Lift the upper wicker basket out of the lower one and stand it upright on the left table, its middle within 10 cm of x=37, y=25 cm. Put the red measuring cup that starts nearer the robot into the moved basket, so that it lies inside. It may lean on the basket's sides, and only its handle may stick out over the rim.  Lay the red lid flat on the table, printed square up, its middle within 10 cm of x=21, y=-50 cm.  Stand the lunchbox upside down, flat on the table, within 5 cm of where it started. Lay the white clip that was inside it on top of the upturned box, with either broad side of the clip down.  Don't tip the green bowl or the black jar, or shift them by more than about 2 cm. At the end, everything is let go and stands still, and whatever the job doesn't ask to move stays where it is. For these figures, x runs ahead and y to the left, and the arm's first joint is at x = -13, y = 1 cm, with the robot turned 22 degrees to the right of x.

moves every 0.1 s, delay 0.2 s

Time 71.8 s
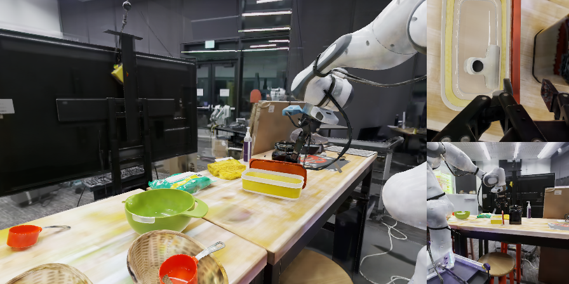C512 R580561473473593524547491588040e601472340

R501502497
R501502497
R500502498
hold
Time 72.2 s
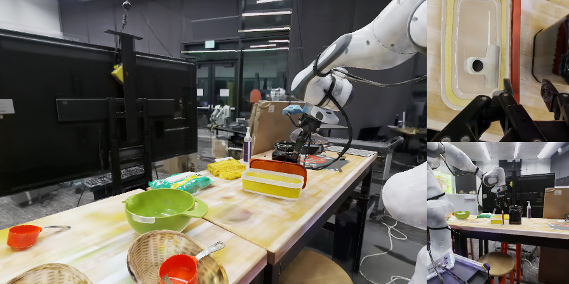C512 R580561472474593524547491588040e601472340

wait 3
R498501498
R496502497
R493511499
R490519502
R491518504
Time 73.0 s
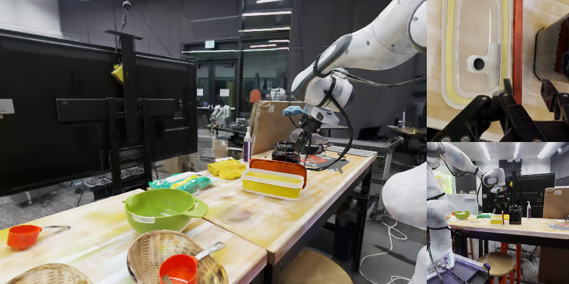C512 R580561472474594524547491588040e600472340

R490520507
R490519509
R491519510
R491517510
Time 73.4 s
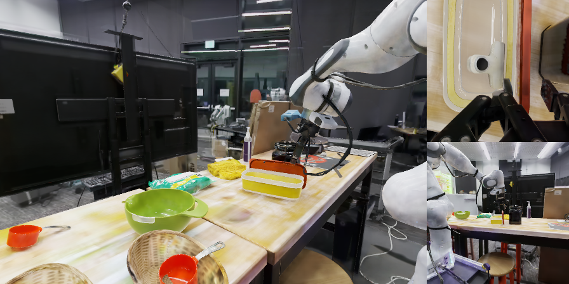C512 R579566471475594523547490588040e600472340

R491515510
R491513510
R491512509
R492512509
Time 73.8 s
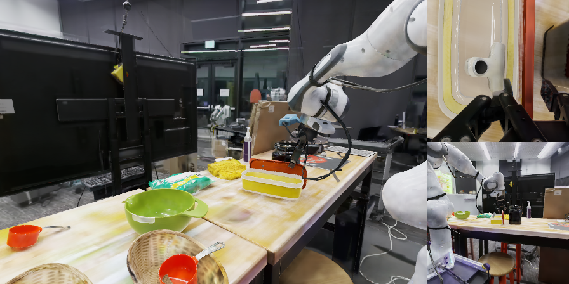C512 R578570472475594523547491588040e601471343

R493510508
R493509507
R494507507
R494506506
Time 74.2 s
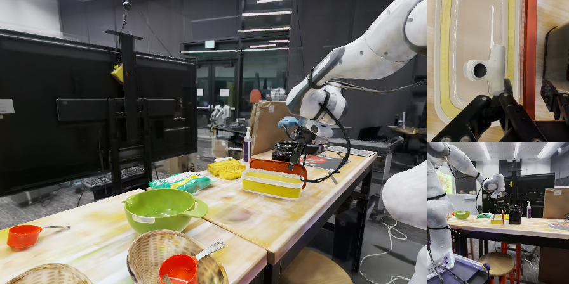C512 R577572473474594523547491588040e602471345

R494505506
R495504506
R495504506500500501461
R495504506500500501461
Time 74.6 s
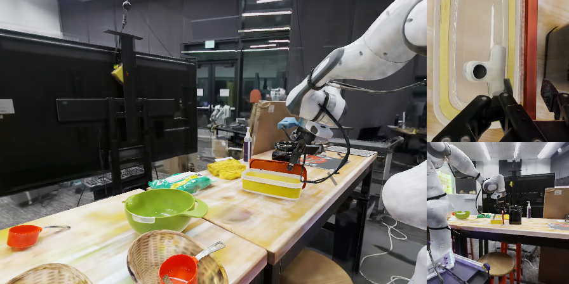C512 R577573473474594523547491588040e602471346

R495503505500500501464
R496502504500500500473
R498500504500500500482
R498499502500500500487
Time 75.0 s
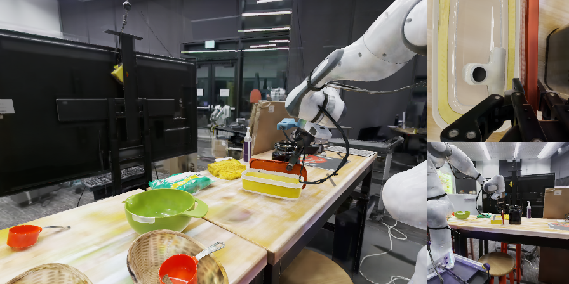C512 R576574474474594524547491588015e603471347

R499499502500500500487
R500499501500500500487
hold
hold
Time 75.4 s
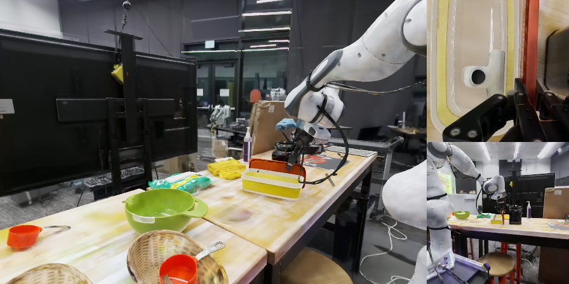C512 R575574474474594524547491588013e603471348

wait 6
R502483502
R502467503
R505454503
R509447499500499500490
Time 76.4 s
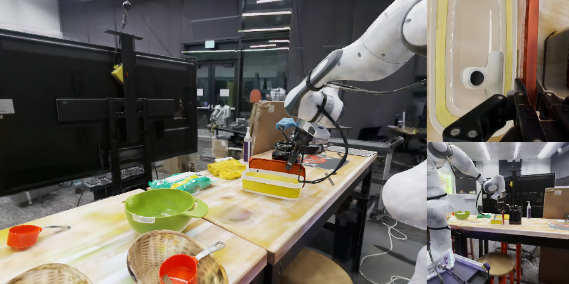C512 R575573475474593524547490588013e603471348

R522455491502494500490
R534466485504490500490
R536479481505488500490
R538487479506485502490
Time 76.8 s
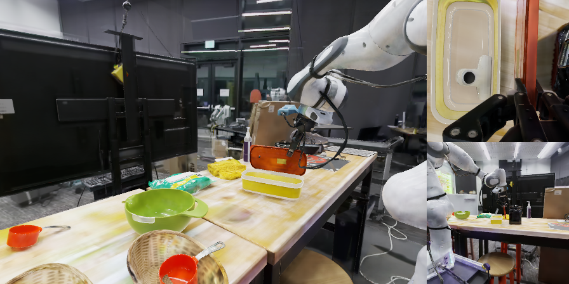C512 R580558478474593527545487588013e603471344

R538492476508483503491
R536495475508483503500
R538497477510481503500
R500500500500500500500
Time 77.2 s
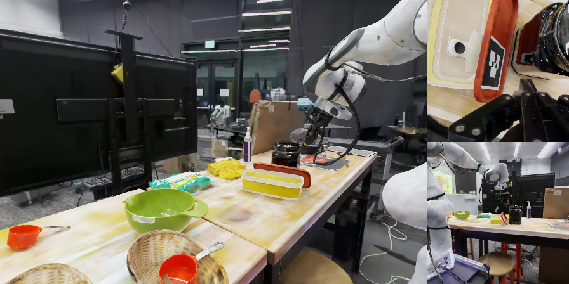C512 R592554476471591530536482592000e604471339

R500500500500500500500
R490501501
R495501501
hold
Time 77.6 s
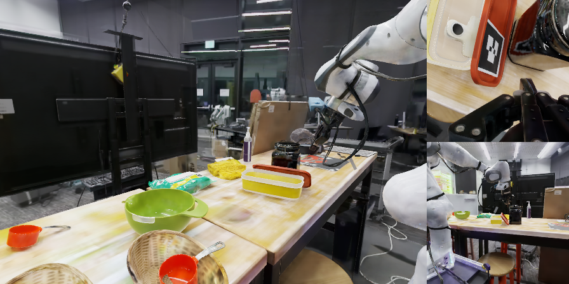C512 R597554475469590531531478593000e605471337

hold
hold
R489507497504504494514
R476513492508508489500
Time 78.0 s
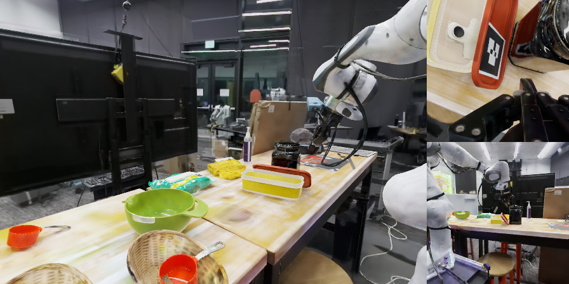C512 R597554475469590531530479593000e604471337

R477513489507508490500
R473515480509509487507
R474514477511511485500
R484510479510510488500
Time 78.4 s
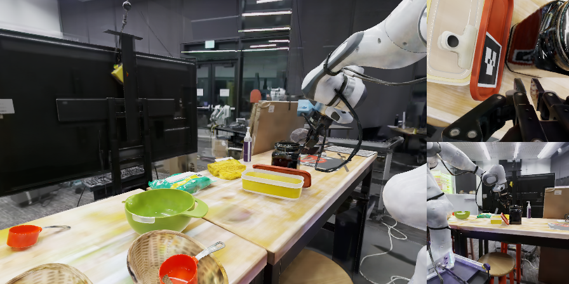C512 R590556476477590537534471590014e601472335

R485511478510510487515
R491510480510511487515
R492510483509511487512
R498508486507508489500
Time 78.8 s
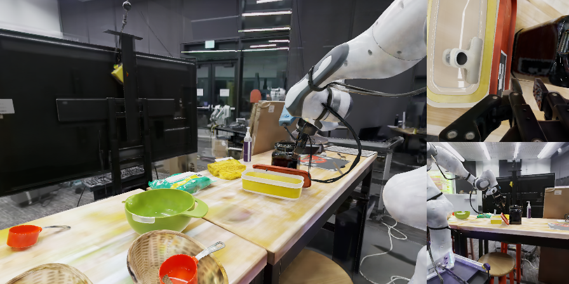C512 R579560472490588547537459583026e595475327

R502507488506507490500
R505506491506507491500
R505507493506507492500
R505506494506506493500
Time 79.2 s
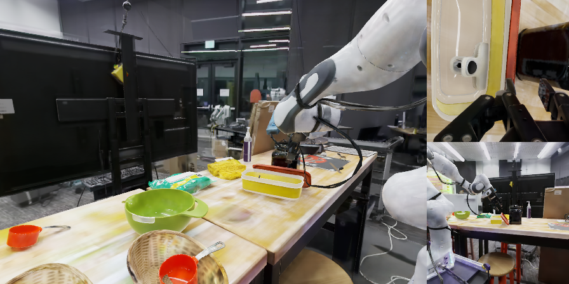C512 R574562469501585553538451578034e587479322

R506505494505506493500
R507504494505505493500
R506504495505505493500
R506504495505505493500
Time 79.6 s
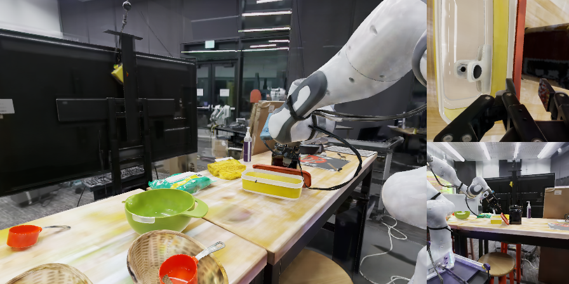C512 R571565467508583556539446574034e582482319

R508502496504504494500
R511500498504503496500
R513499499503503497500
R513499499502502497500
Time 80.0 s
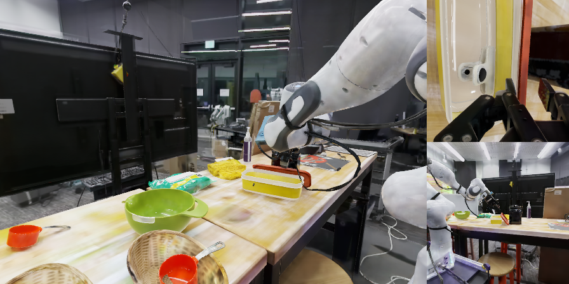C512 R570566466512581558539443572034e578485317

R512500499502502498500
R511500499502502498500
R509500499502502498500
R506500499
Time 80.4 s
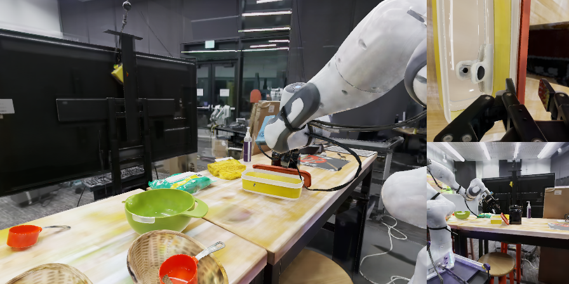C512 R571566466514580558539442571034e577486316

R503499499
hold
hold
hold
